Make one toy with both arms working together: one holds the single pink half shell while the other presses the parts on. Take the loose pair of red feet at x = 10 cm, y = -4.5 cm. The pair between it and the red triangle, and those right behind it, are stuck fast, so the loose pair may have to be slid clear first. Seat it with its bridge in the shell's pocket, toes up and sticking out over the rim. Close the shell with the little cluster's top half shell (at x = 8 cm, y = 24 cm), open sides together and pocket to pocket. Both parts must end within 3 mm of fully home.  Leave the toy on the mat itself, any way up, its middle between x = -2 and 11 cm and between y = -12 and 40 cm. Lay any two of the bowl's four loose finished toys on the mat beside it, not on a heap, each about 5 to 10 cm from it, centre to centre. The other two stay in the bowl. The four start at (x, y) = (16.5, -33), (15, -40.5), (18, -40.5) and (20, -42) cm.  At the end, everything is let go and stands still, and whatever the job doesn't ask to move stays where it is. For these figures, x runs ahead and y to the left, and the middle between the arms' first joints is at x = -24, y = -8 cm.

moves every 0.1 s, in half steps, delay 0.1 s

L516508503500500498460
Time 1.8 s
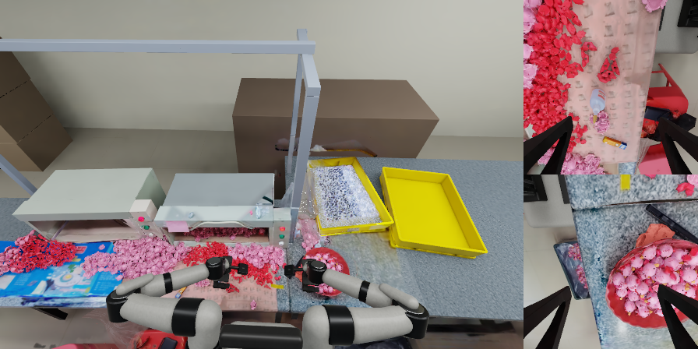C545 R548774347501600499507501600089e598686291 L455775350500600498497498400089e398688301

L530516509502502494460
L569536515499506486460
L593550526501506482460e531560559
L615558527501508478460e541576566
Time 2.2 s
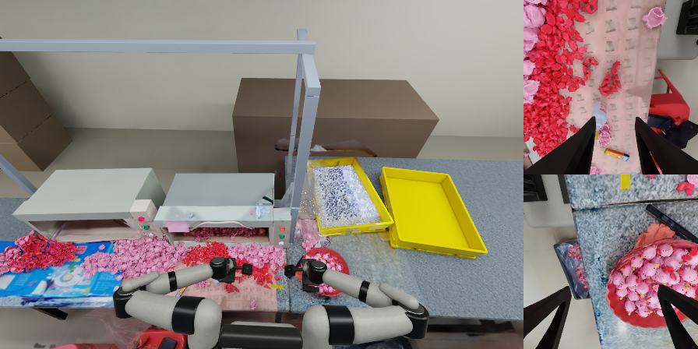C545 R548774347501600499507501600089e598686291 L462779352505600498496498400033e400694305

L623558524501510476475
L625560524499508476494
L623560526501508476500
L587558518501506484500
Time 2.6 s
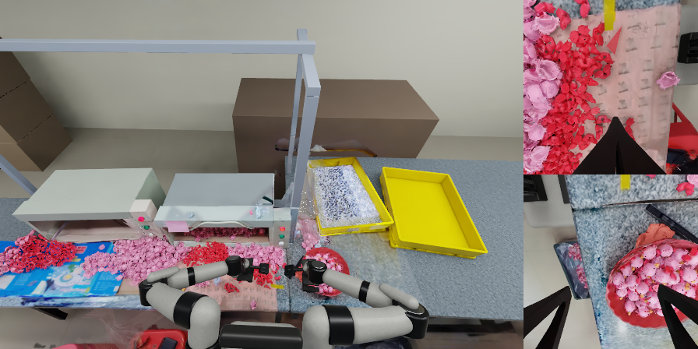C545 R548774347501600499507501600089e598686291 L485791356520598496491498400000e408709316

L548558508502504490500
L514544503
L502530502
L502510506
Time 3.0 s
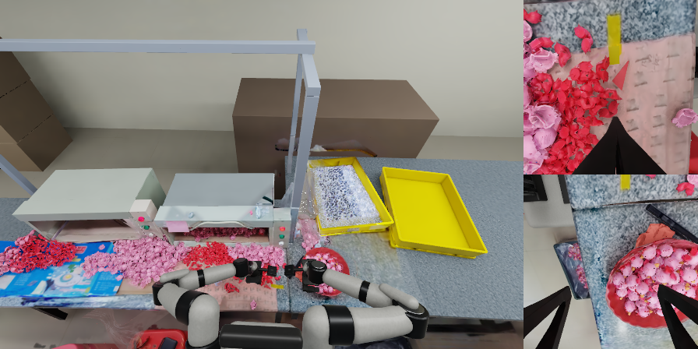C545 R548774347501600499507501600089e598686291 L493801357526597495488498401000e413719319

L504504506
L502502506
L502502506
L500502506
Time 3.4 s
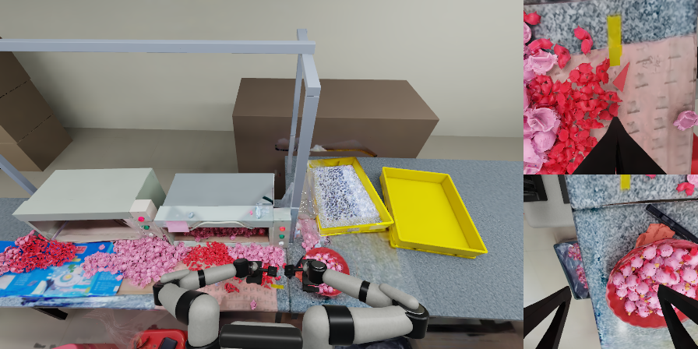C545 R548774347501600499507501600089e598686291 L494801357526596495488498401000e414719319

L500502506
L500502504
hold
hold
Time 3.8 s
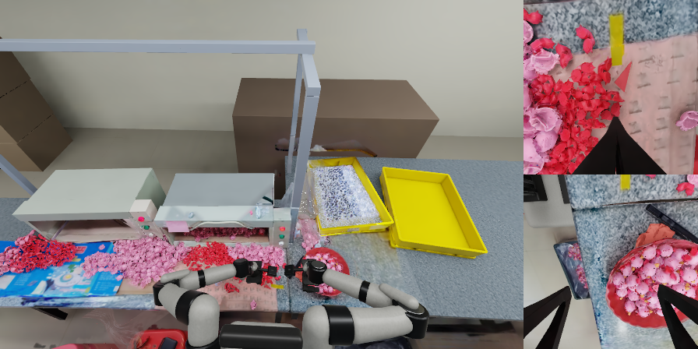C545 R548774347501600499507501600089e598686291 L494802358526596496488499401000e414720319

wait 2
L500508502
L500514502
L500530502
L502542504
L502542500
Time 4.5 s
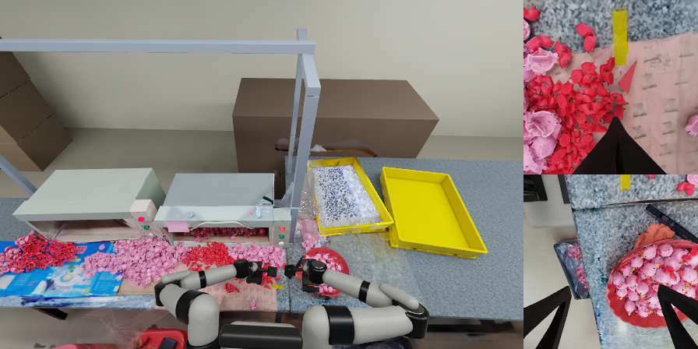C545 R548774347501600499507501600089e598686291 L494806359526597496488499401000e415722319

L502534496
L498518498500498500500
L492510498500494500500
L478508491498478502500
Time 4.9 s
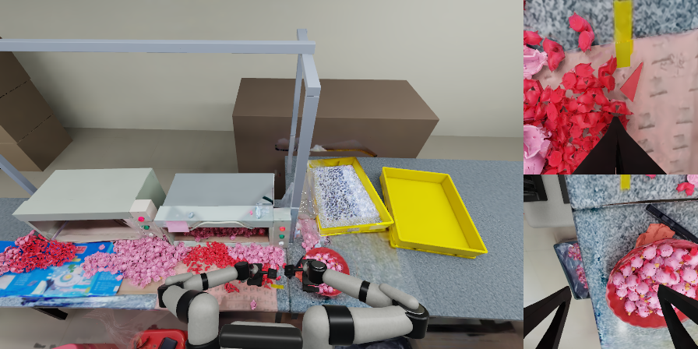C545 R548774347501600499507501600089e598686291 L494811359526596497488500401000e416725318

L469508485498464502500
L463506476496456500500
L467502474496454498500
L471502477496464500500
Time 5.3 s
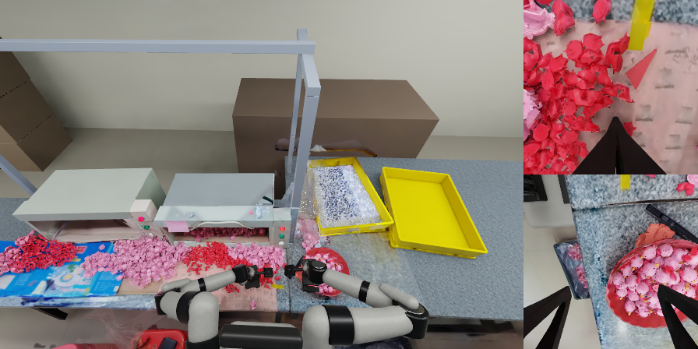C545 R548774347501600499507501600089e598686291 L489812358526597504513501401000e414730313

L479506479496476500500
L491488488496480500500
L498468496498480500500
L494448494500468498500
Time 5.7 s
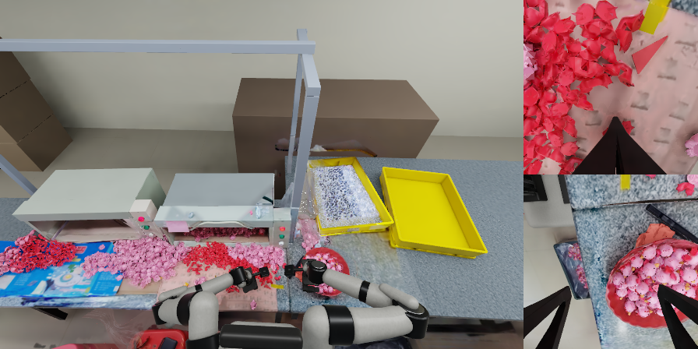C545 R548774347501600499507501600089e598686291 L485811355524597507531500405000e412736307

L485440487498458498500
L493470478496474498500
L509502478494494496500
L507508486e496490506
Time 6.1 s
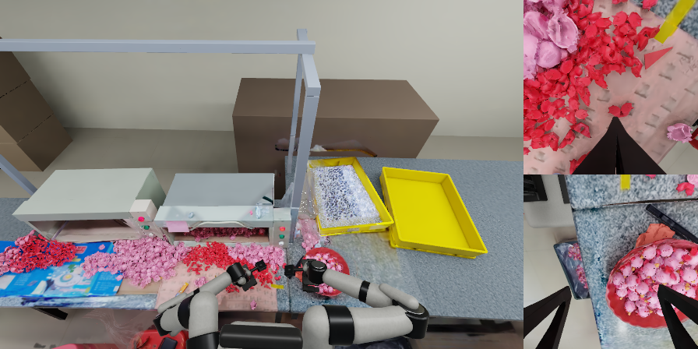C545 R548774347501600499507501600089e598686291 L482802355522597513550501414000e413742302

L504502494e494486510
L498496500
L496496504
L496498502
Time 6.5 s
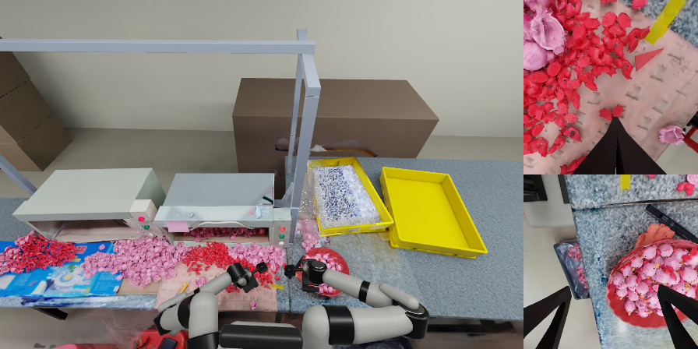C545 R548774347501600499507501600089e598686291 L484803354523597512550498413000e412742302

L496498502
hold
hold
hold
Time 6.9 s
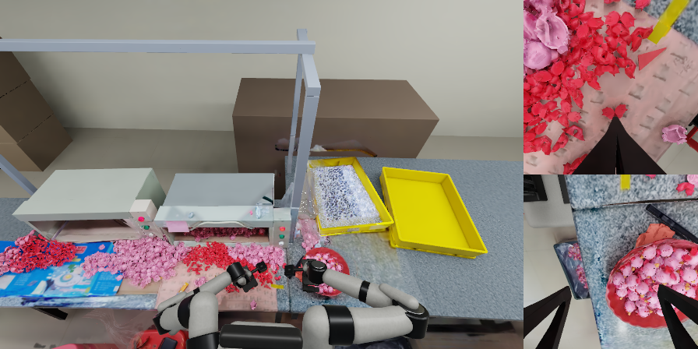C545 R548774347501600499507501600089e598686291 L483803354523597512550499413000e412742302

hold
L500504498502496498540
L498510498504490496540
L494524494506478492540
L494532490505470488523e505546438
L501536488502478490510e506530458
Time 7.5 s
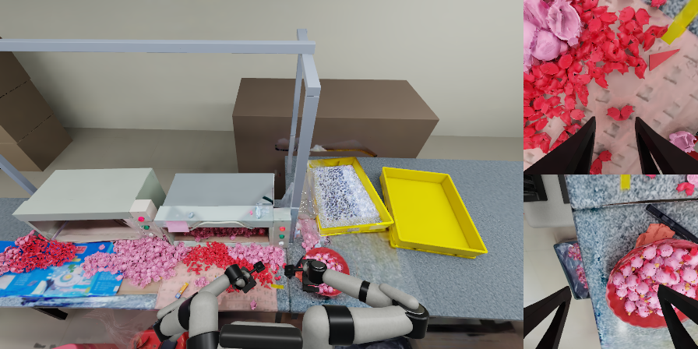C545 R548774347501600499507501600089e598686291 L482806355524595518559501419044e413746298

L506532492500490494500
L502524504
L504520506
L504516502
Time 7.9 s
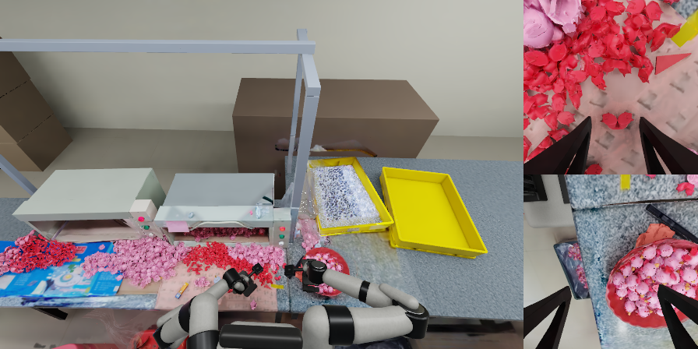C545 R548774347501600499507501600089e598686291 L482811354526594520564499423050e413749293

L506508502
L504502502
L504502500
L504500500
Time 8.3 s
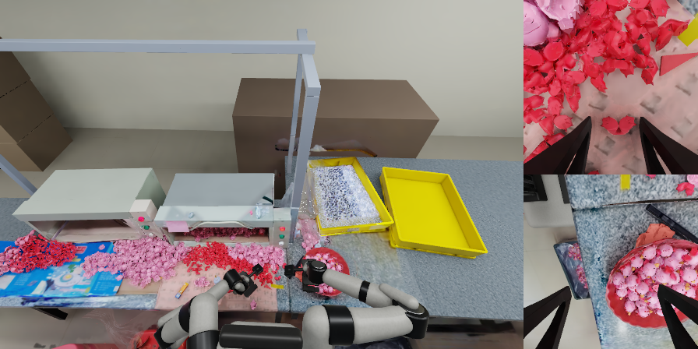C545 R548774347501600499507501600089e598686291 L482813355526594521564499424050e414749293

L504500500
L504500500
L504500502
hold
hold
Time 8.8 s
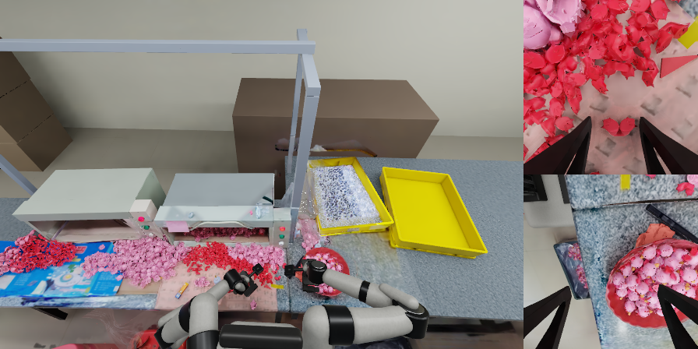C545 R548774347501600499507501600089e598686291 L482812355526594521564500424050e414749293

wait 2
R492498500494504510495 L502502498500500500495
R484494501489508521495 L502500498500502502495
R470490501476518543492 L500500498500502502492
R458490500463524562492 L498500500500500500492
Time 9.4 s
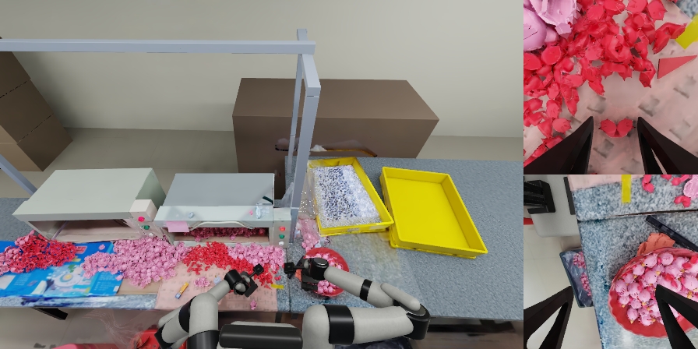C545 R544773347489599493509508599084e599686291 L483813355526594521564500423044e414750293

R454488500457528572492e506510500 L498500502500500500492
R450488496454530574492e502520506 L498498502500500500492
R446482503456530574492 L498500500500500500492
R442478505458528576492 L498500500500500500492
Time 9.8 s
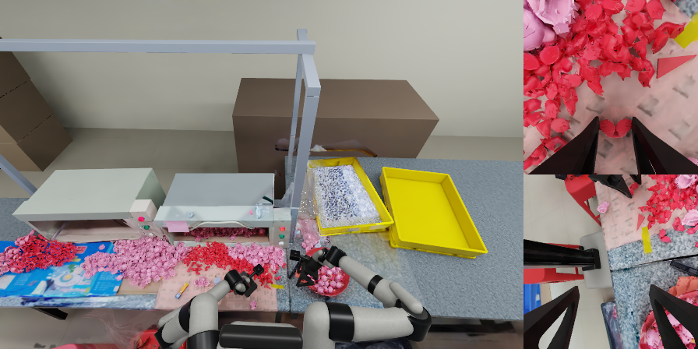C545 R534769348440576474516542589070e600690291 L483813354526594521564500423033e414750293

R442482501458528578492 L496488498500500500492
R444484503456528576492 L492476496500498500495
R442482505456528576492 L483448489502502500495
R442480507458528578492 L483426483506506498506
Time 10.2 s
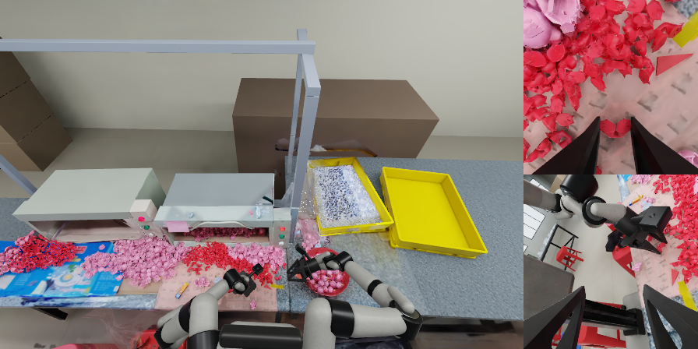C545 R523764349407525475500571570058e600701293 L482810354526594521564499423031e412747293

R442482501467520562492 L501404480526526491500
R444484499476514543492 L519392481545544482500
R456484500491506520492 L529390475551558480500e406252543
R472492499498502506492 L502382502559552485500e445270521
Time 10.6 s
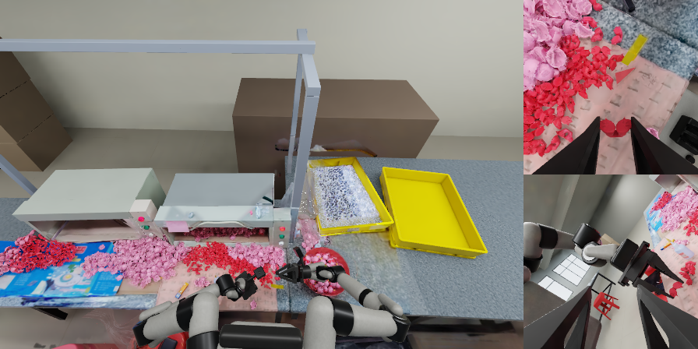C545 R512761349402484486480581555045e598714294 L489791347545584529545506411031e400729293

R486496497500500502492 L509376522565552485500
R494498496500500502492 L524384501557554481500
R496500498500500500493 L533390484553556479500
R496500496 L537386484553556479500
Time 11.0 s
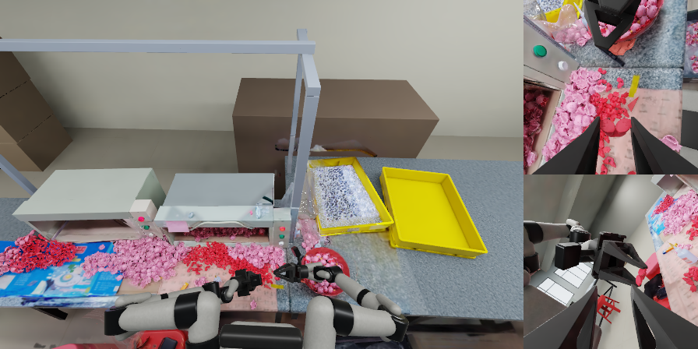C545 R510760349402483487479580556033e598715294 L493768347569561538514540410031e394698293

R496500496 L548434496535538486500
R496500498 L555482509520520491500e516524541
L551504512508510494500e518528547
L533502512506504498500
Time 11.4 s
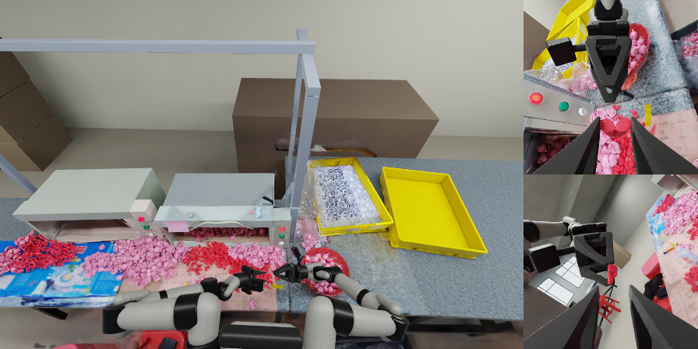C545 R509760349402483487479580556030e598715294 L502759346582548530497557418031e394695294

L517490513506500498500
L508494506
L500496506
L500496506
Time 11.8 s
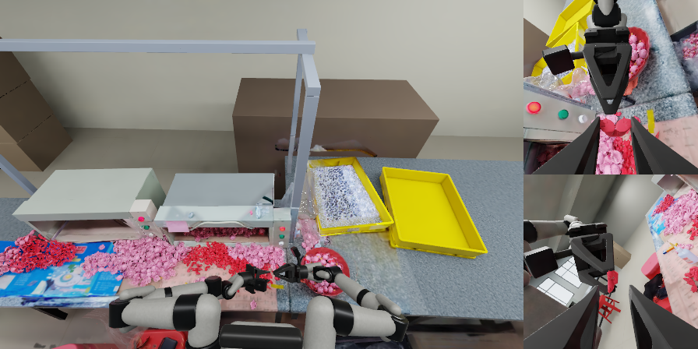C545 R509760349402483487479580556030e598715294 L505759347583547529496558419031e396696298

L500496506
L500498504
hold
hold
hold
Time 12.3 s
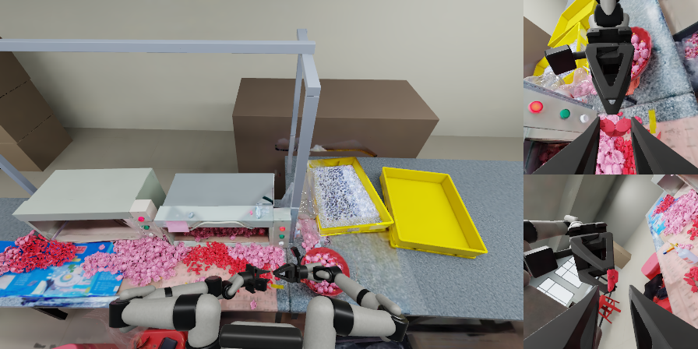C545 R509760349402483487479580555030e598715294 L505759347583547530497559419031e396697298

hold
R494500496
R490500492498502498500
R477496489
R471494489
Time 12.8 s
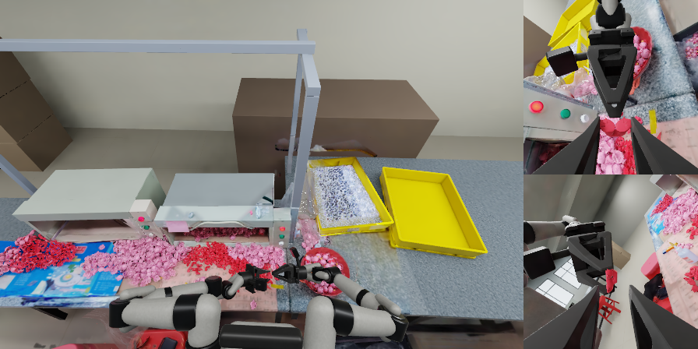C545 R508760348402484488480581555030e597715294 L505759347583546531497559419031e396697298

R474494493
R476492495
R482492497
R488494499
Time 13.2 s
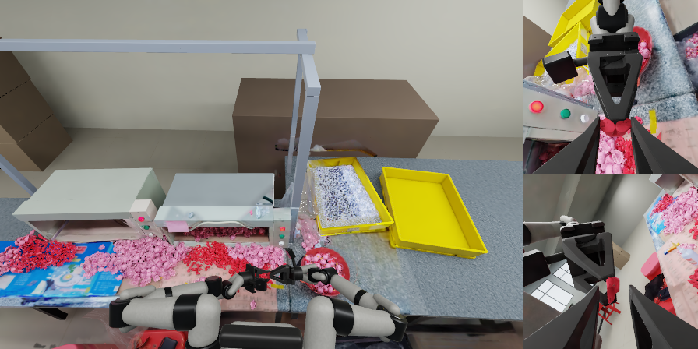C545 R503759347402484488480581555030e597716294 L505759347583546531497559419031e396697298

R494496500
R496496500
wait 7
R502500500500500500495
R502500502500500500495
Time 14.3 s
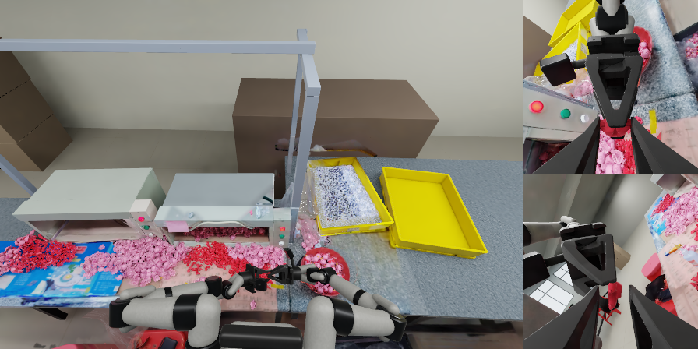C545 R502759347402484488480581555029e597716294 L505759347583546531497559419031e396697298

R502500504500500500492
R504500508500502500492
R504500508500502500492
R504500506500500500492
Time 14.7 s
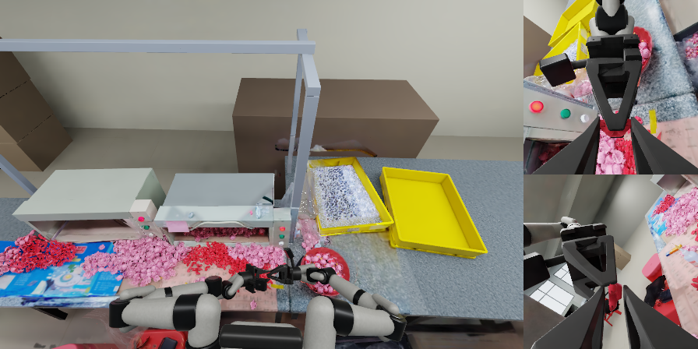C545 R502759347402484488480581555018e597716294 L505759347583546531497559419031e396697298

R504502504502500498493
R502500504502500498494
R502500504502500498495
R504500504500500500495
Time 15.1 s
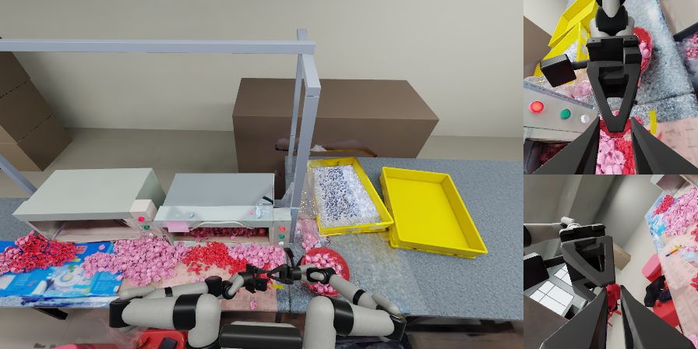C545 R502759348402484488480581554012e597716294 L505758347583546531497559419031e396697298

R504500504500500500495
R502500504502500498506
R502500504
R502500504
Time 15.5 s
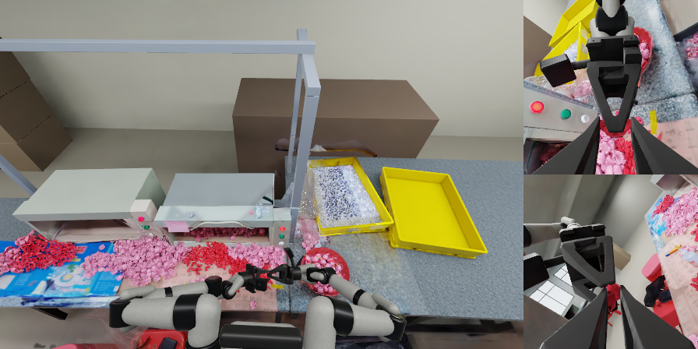C545 R502759348402484488480581555012e597716294 L505758347583546531497559419031e396697298

hold
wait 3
L500500500500500500518
L500500500500500500518
L500500500500500500513
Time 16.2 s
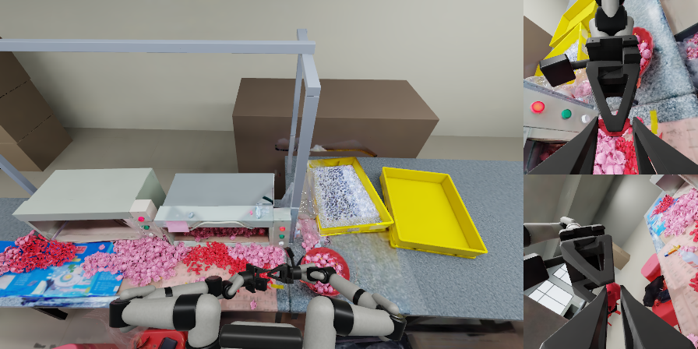C545 R502758349402484488481581555012e597716295 L505758348583546531497559420040e396696298

R498500492 Le504490504
R498502492 L488492495e502474496
R498502494 L480480493
R506504496 L441476489496494502500
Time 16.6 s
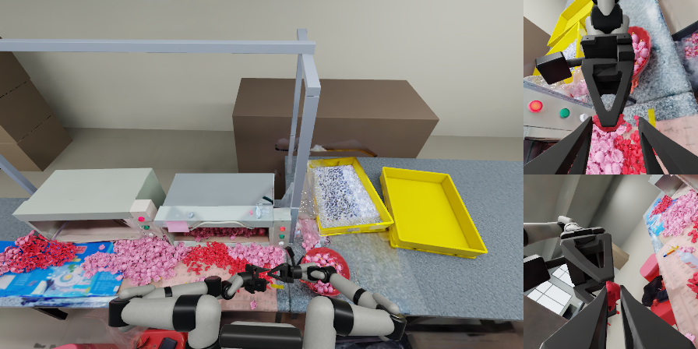C545 R502758349402485488481581556012e597716295 L503758347583547530496559419047e396693296

R516508497502498498500 L413476482488490505500
R500526498525478481500 L380500496475480515500
R482544503548462462500 L362528511465470522500
R463538512564452455500 L355538517461466524500
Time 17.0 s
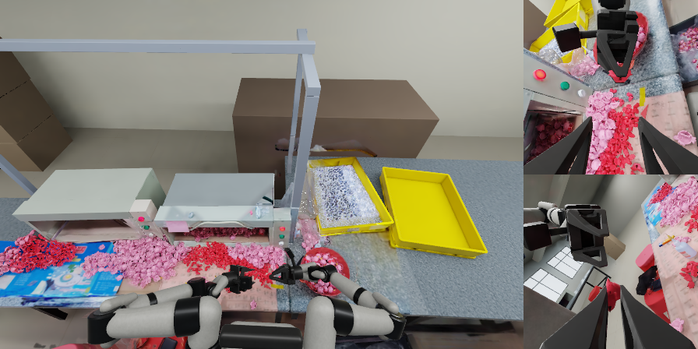C545 R503764347402497478484577562012e596716297 L485757346577555533502549413047e395680285

R457532514566450455500 L353540519459466526500
R459542512564450453500 L351538525461464528500
R458546506564450451500 L357536523461464526500
R458544510564450451500 L357536521461466524500
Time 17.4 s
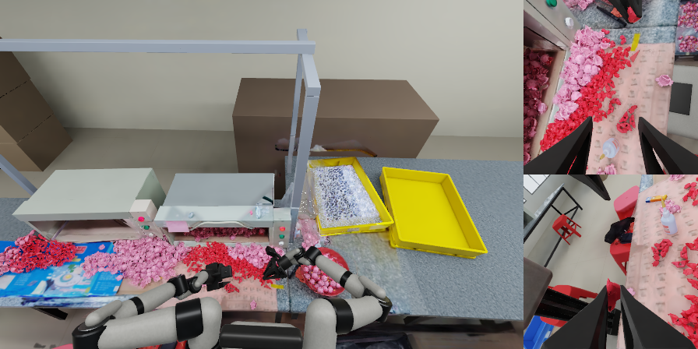C545 R496774349422543455479549585012e589715308 L457766349557576530518523405047e396671277

R457540514566450453500 L359534521461466524500
R453538514566448455500 L359536519461466524500
R453538512566450453500 L365536518461466522500
R453542514566450453500 L399558517467472518500
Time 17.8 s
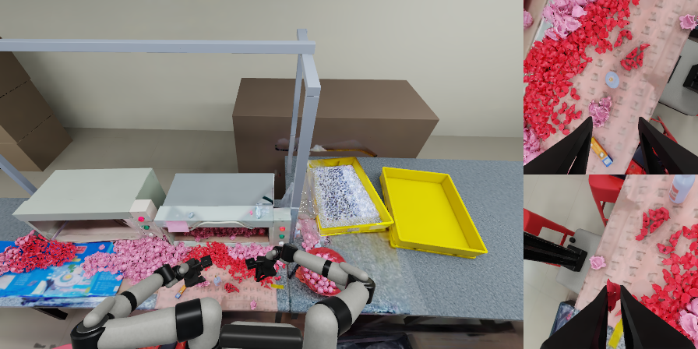C545 R490785351460584463460520589012e577710320 L426773353536592518540502408047e396671278

R451542514566448453500 L429582513471478513500
R457560514552458463500 L484598503480490505500
R467576514541468472500 L516598501490496498500e503556558
R482580509521484485500 L528584505e506548550
